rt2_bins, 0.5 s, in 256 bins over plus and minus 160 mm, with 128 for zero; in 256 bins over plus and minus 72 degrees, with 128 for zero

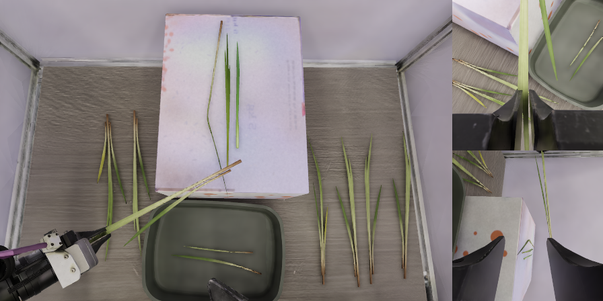R 165 9 276, 50 85 -14, 13 8 99, 51. L 262 212 283, 47 -69 -55, -87 -48 -13, 6. Camera 298 -5 851, 21 -2 -98, -1 -100 2

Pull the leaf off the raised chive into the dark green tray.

0 130 128 130 128 125 128 105 113 46 132 140 134 93 247
